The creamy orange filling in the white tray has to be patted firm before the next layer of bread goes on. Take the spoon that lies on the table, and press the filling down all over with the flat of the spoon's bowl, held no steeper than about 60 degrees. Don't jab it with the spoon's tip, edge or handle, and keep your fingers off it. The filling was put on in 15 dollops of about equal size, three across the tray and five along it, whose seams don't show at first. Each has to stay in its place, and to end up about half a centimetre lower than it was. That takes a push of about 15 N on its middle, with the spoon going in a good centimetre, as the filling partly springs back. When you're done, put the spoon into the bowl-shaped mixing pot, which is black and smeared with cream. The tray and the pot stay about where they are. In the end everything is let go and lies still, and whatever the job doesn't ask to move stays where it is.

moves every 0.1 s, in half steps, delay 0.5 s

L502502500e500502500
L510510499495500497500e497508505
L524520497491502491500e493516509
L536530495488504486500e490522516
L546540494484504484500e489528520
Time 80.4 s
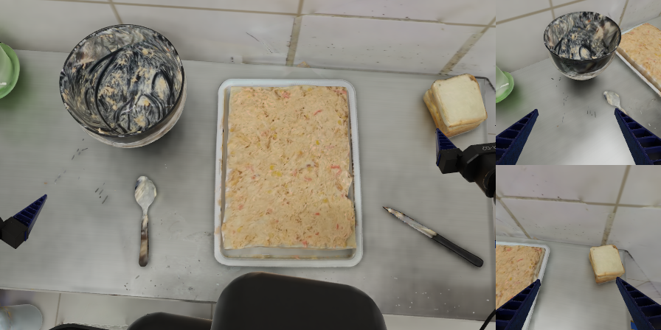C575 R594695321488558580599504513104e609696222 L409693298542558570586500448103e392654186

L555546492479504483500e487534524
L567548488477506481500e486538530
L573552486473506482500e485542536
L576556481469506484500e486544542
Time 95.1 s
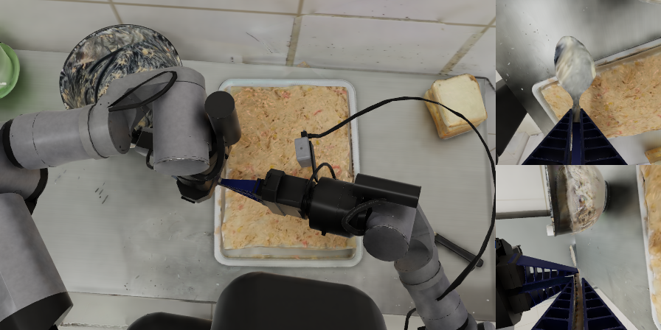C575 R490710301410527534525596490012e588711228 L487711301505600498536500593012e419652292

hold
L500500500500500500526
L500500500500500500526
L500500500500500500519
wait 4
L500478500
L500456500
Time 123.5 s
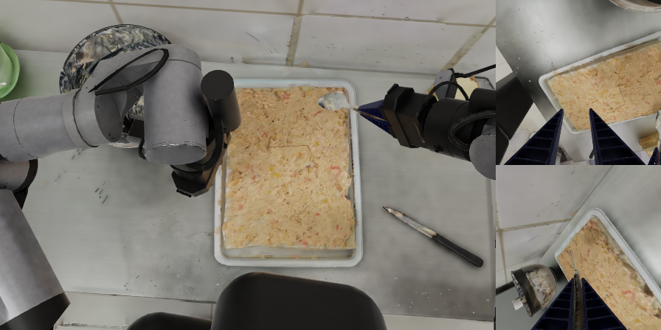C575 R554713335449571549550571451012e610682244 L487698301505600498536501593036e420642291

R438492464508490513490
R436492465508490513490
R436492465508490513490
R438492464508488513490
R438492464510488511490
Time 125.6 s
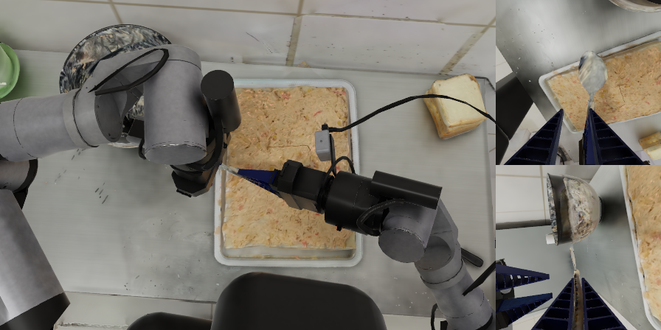C575 R497706304414531539528595487012e595706230 L487698301505600498536501593036e420642291

R500494502
R500498500
hold
hold
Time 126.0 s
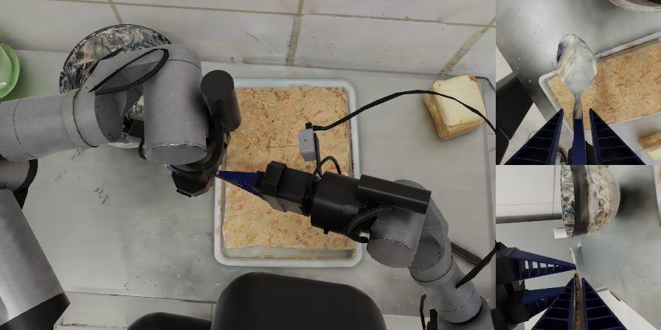C575 R490697301412528537526596489012e592707235 L487698301505600498536501593036e420642291

hold
L500500500500500500464
L500500500500500500464
L500500500500500500478
L500500500500500500488
L500500500500500500488
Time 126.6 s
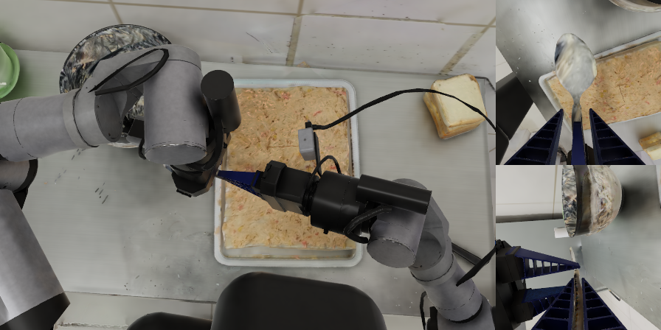C575 R490696301412528537526596489012e592706236 L487698301505600498536501593036e420642291

L500500500500500500488
hold
hold
hold
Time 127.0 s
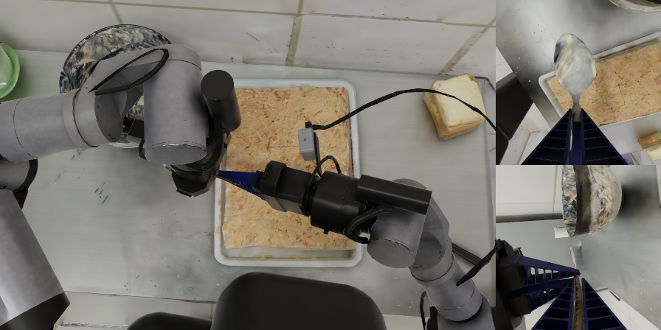C575 R490696301412528537526596489012e592706236 L487698301505600498536500593013e420642291

hold
R502500500500500500517
R502500500500500500517
R500500500500500500514
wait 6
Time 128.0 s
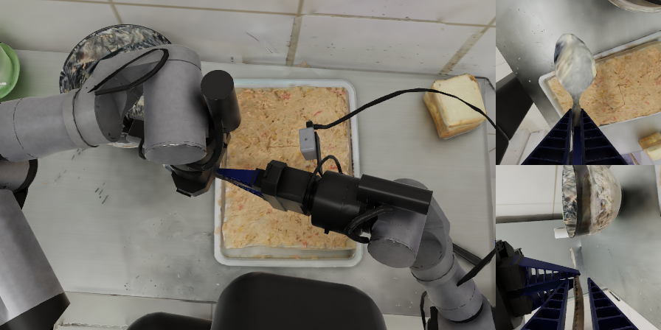C575 R490696302412528538526596489027e592706236 L487698301505600498536500593013e420642291

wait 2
L493498511
L489498522
L484498527
L484500527e490474489
L484500527e490468489
L482498529
L484500527
L488500518
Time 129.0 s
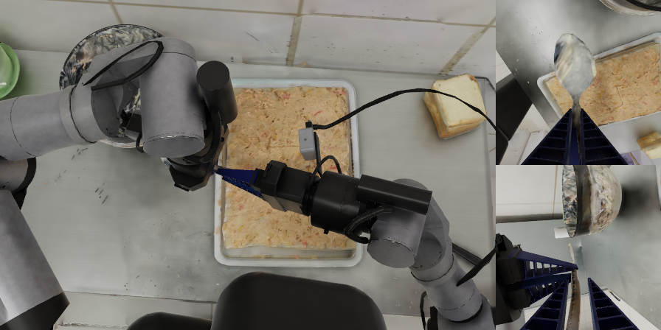C575 R490696301412528538526596489028e592706236 L486697304505600498537500593013e419641291

L486498514501500504490e499482494
L480498519503502506490e499476494
L479494525
L479496523501502504490
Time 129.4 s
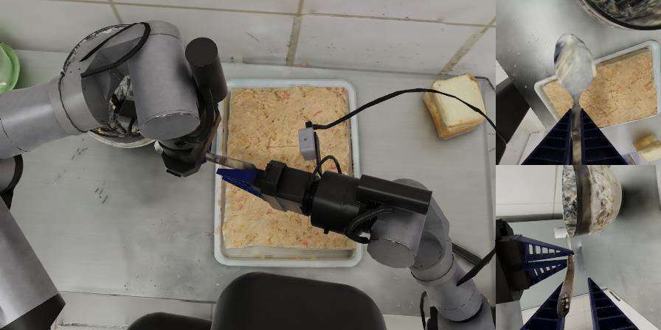C575 R490696301412528538526596489028e592706236 L483697309505600498537500593013e417638289

L479496523
L479496523503502504490
L479496523e499480494
L486498514e501476492
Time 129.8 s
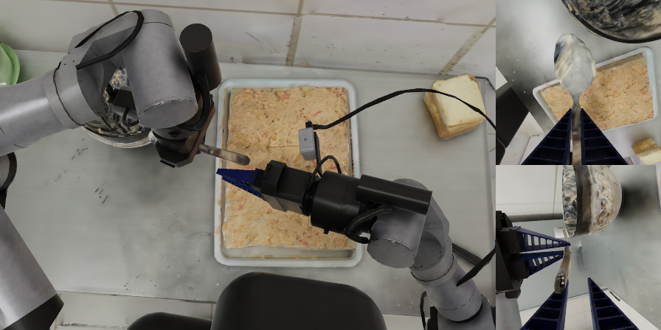C575 R490696301412528538526596489028e592706236 L480697313503600499538500593013e417635288

L484496516501500504490
L480496519
L479496521503502504490
L477496521
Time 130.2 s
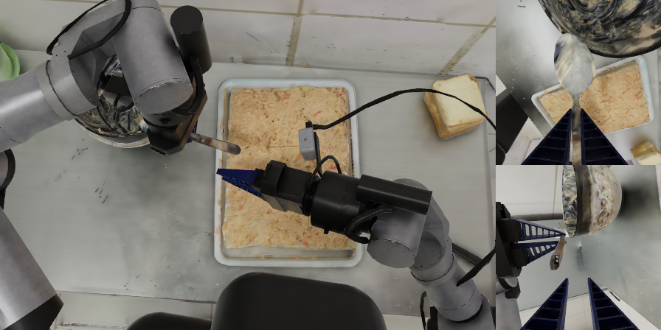C575 R490696301412528538526596489028e592706236 L476696317501600499540500592013e417635288

L477496521501502504490
L477496521501502506490e505482495
L479496521e505478495
L484496514
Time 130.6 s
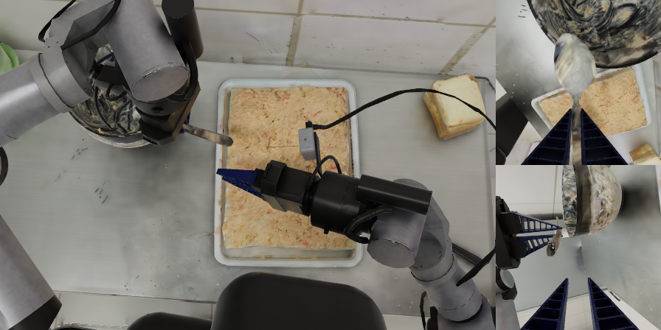C575 R490696301412528538526596489028e592706236 L473695321500600500541500591013e417632287

L484498512
L482498517
L477498521500500502490
L475498520
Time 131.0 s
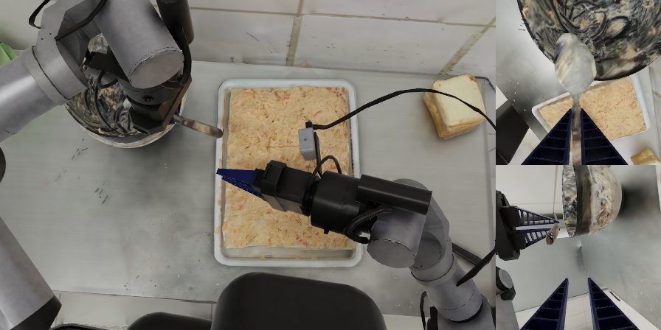C575 R490696301412528538526596489028e592706236 L469694325497600501543500590013e418630287

L475498520e501488496
L475500520500500502490e501486496
L475496522
L484498512
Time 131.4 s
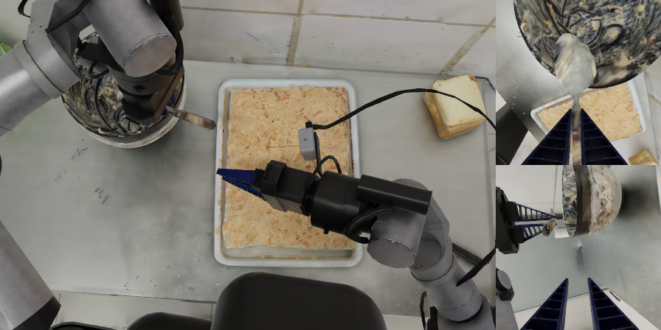C575 R490696301412528538526596489028e592706236 L466694329497600502543500590013e418629286

L484498512
L478500517500500502490
L475500520
L476500518
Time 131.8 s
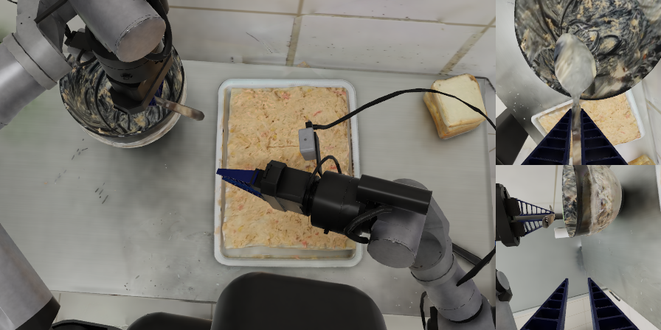C575 R490696301412528538526596489028e592706236 L461693333496600502544500590013e418628286

L476500518e508490499
L476500518500500502490e508488499
L476498519
L486500514
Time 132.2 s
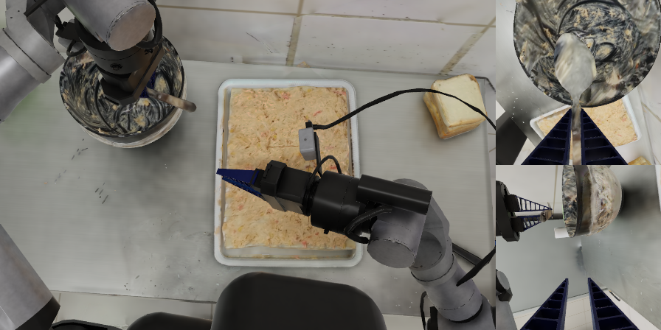C575 R490696301412528538526596489028e592706236 L458693336496600503544499590013e418628286

L488500512
L485500510
L483500510
L483500510498500502490
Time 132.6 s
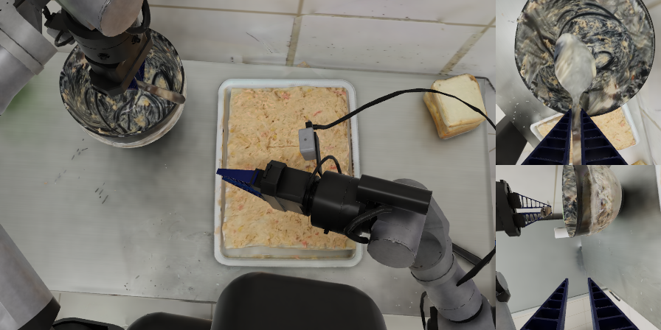C575 R490696301412528538526596489028e592706236 L453693340495600502544500590013e419627286

L485502508
L487502508
L489502506e506492499
L489500506e506490499
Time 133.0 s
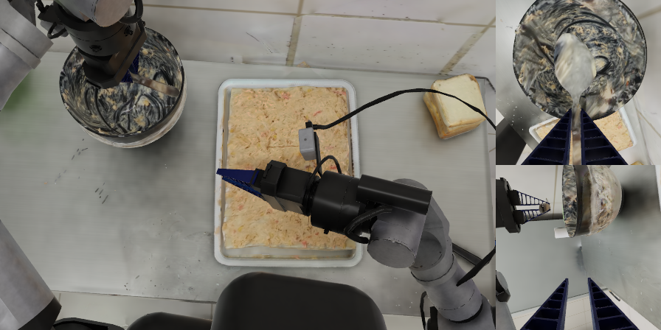C575 R490696301412528538526596489028e592706236 L451692342496600503544499590013e419627286

L489498508
L493500507
L495500505
L492500503
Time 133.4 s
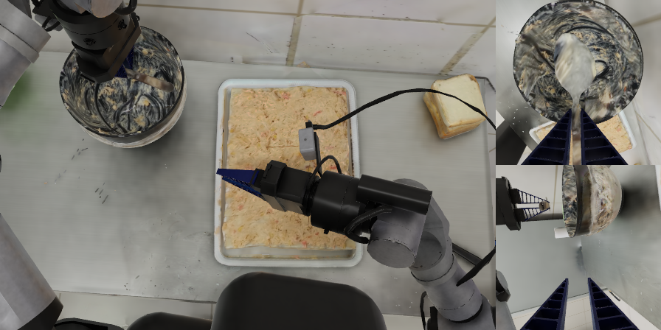C575 R490696301412528538526596489028e592706236 L449692344495600502544500590013e420627287

L492502503500500502490
L492502503
L492502503
L492500503
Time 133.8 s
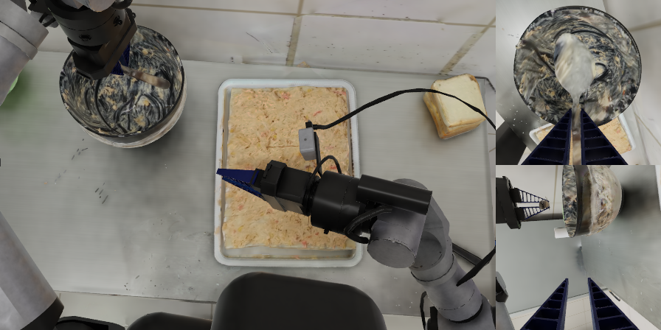C575 R490696301412528538526596489028e592706236 L447692346495600503544500590013e421626287

L492500503
L492502503
L492502503
L490502503
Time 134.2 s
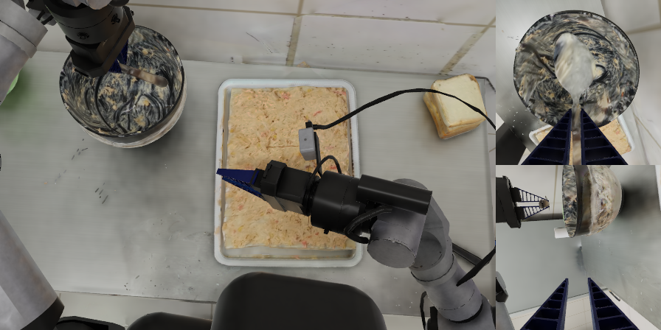C575 R490696301412528538526596489028e592706236 L446692347495600503544500590013e422627287

L492502503
L494502501
hold
hold
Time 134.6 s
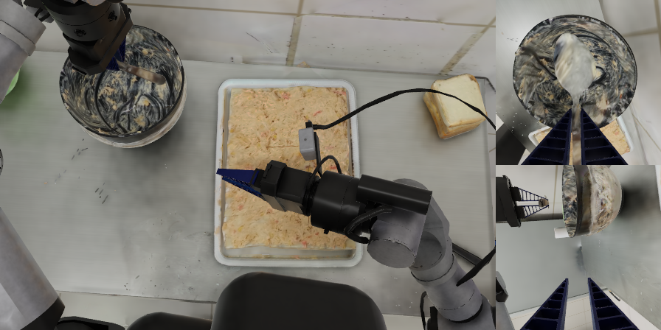C575 R490696301412528538526596489028e592706236 L445692348495600503544499590013e422627288

hold
hold
hold
hold
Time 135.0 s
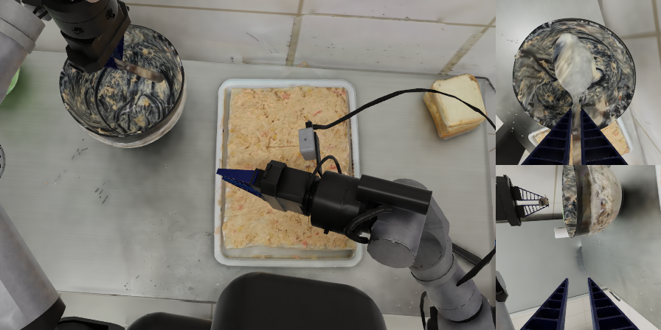C575 R490696301412528538526596489028e592706236 L445692348495600503544499590013e422627288

hold
L500512498
L498524498
L498530498
L498528498
L498528498
L496528499
L498530498
L498530500
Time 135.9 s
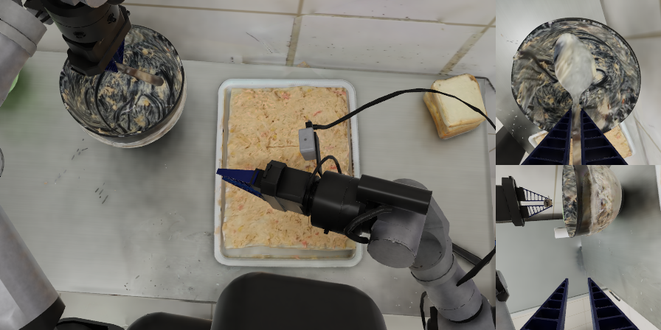C575 R490696301412528538526596489028e592706236 L444695348494600503544500590013e422628288

L498518500
L498516500
L500524500
L500530498
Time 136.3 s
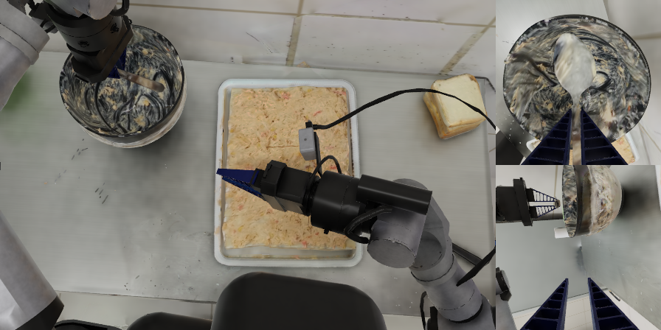C575 R490696301412528538526596489028e592706236 L444701348494600503544500590013e420630288

L500530498
L500528500
L500528500
L502528500
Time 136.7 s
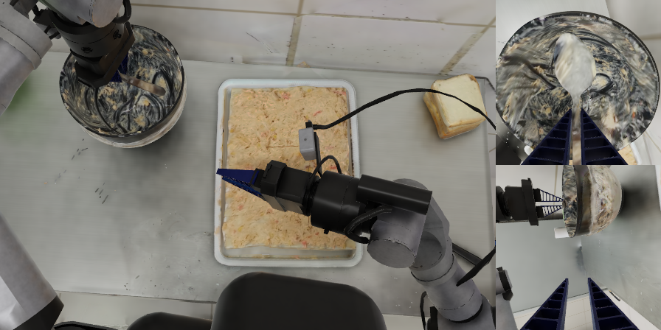C575 R490696301412528538526596489028e592706236 L443705348494600503544500590013e419632288

L502530500
L502518500
L502516500
L502518500
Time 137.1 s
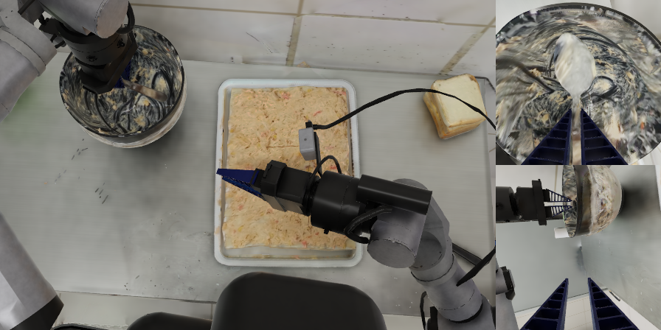C575 R490696301412528538526596489028e592706236 L443711348494600503544500590013e418634289

L502522498
L502520500
L502518500
L502516500
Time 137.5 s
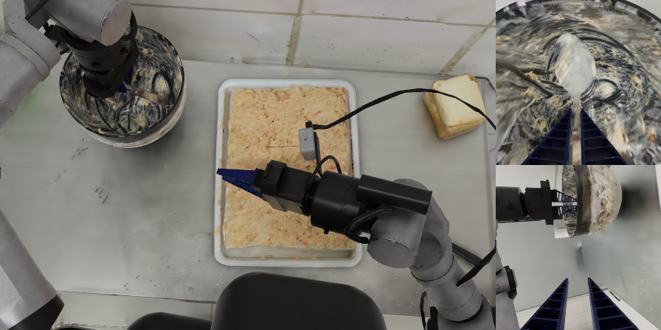C575 R490696301412528538526596489028e592706236 L443716348494600503544500590013e418636289

L502514500
L502512500
L502512500
L502510500
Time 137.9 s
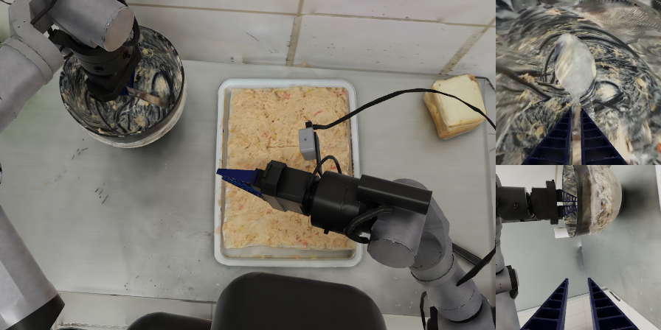C575 R490696301412528538526596489028e592706236 L443720348494600503544500590013e418637289

L502510500
L502508502
L502508500
L502506502
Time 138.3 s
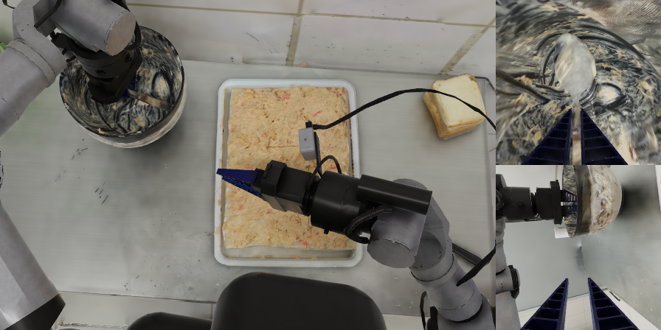C575 R490696301412528538526596489028e592706236 L443723348494600503544500590013e418638290

L500508500
L502508502
L500508500
L502506502
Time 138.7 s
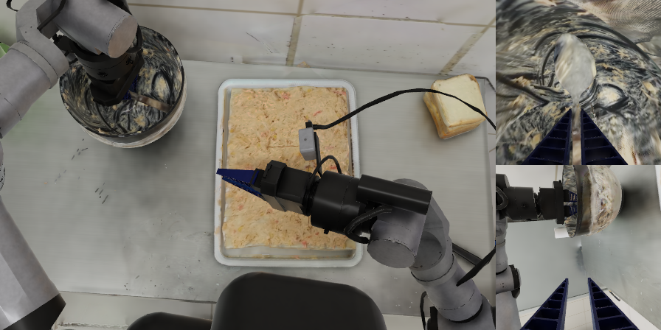C575 R490696301412528538526596489028e592706236 L443725348494600503544500590013e418639290

L500506500
L502506502
L500508500
L502508500
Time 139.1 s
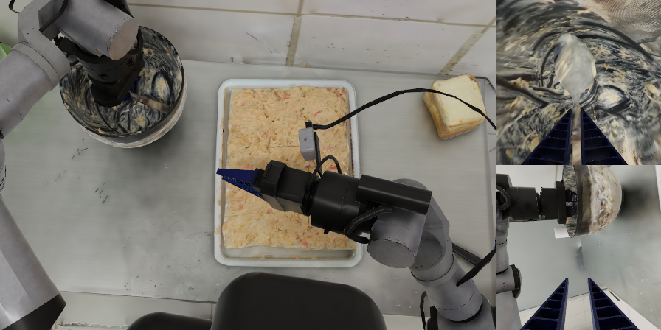C575 R490696301412528538526596489028e592706236 L443726348494600503544500590013e418640290

L500504500
hold
hold
hold
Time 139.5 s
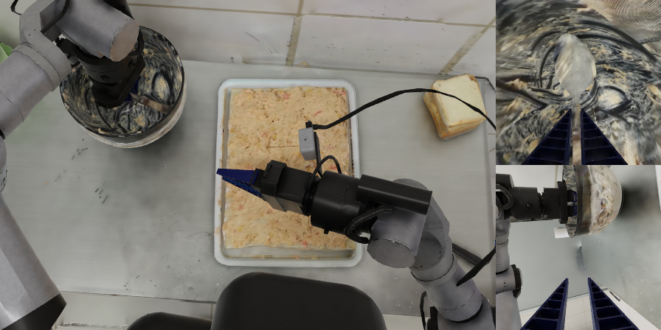C575 R490696301412528538526596489028e592706236 L443727348494600503544500590013e418640290

hold
L502500502500500500519
L502500500500500500519
L500500500500500500515
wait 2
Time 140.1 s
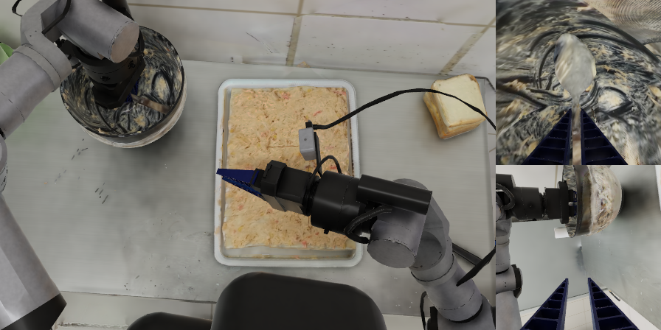C575 R490696301412528538526596489028e592706236 L443728348494600503544500590013e418641290

hold
hold
hold
hold
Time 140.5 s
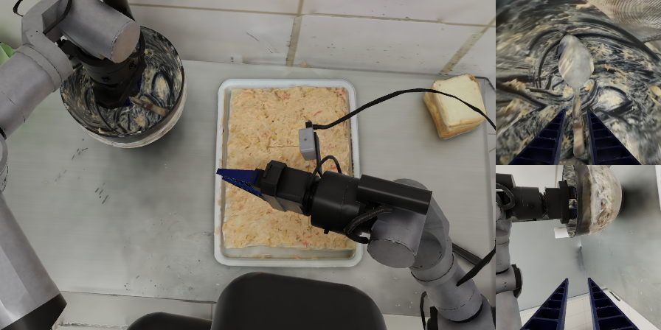C575 R490696301412528538526596489028e592706236 L443728348494600503544500590031e418640290

L500454500
L502410498
L506386499
L507388493
L507390491
L509390489
L505434493
L504478499
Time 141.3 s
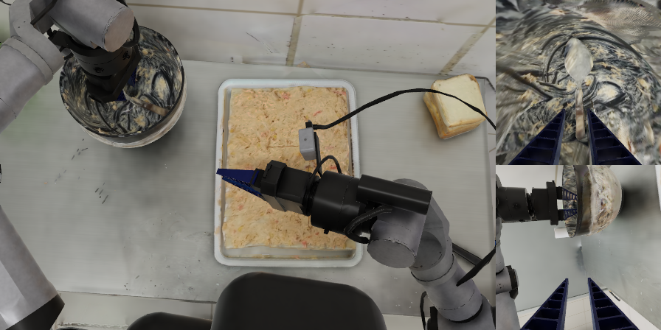C575 R490696301412528538526596489028e592706236 L443717347493600502544501590031e418636289

hold
hold
hold
hold
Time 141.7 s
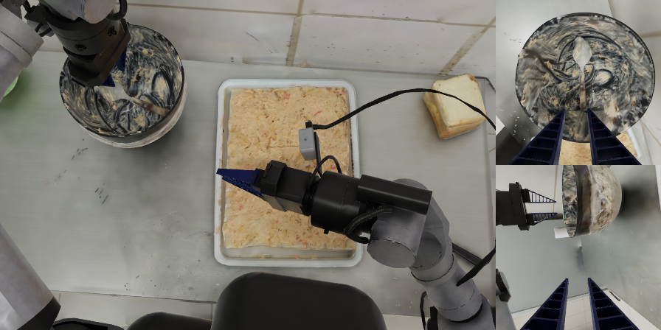C575 R490696301412528538526596489028e592706236 L444696345494600502544501590031e418628286

hold
hold
hold
hold
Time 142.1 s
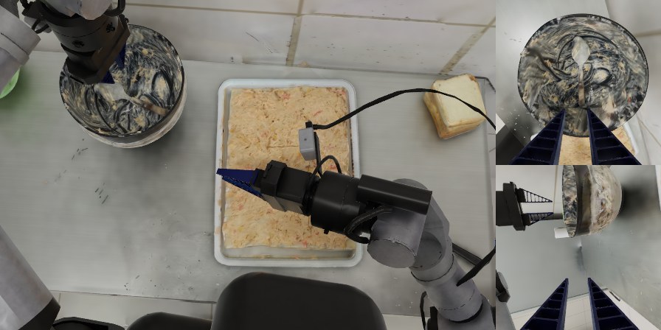C575 R490696301412528538526596489028e592706236 L444694345494600503544500590031e418627286

hold
hold
hold
hold
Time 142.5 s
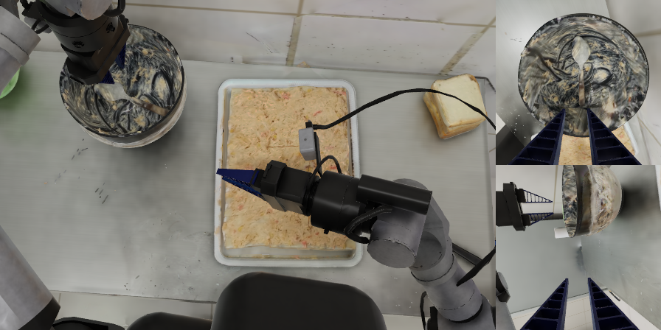C575 R490696301412528538526596489028e592706236 L444694345494600503544500590031e418627286

done
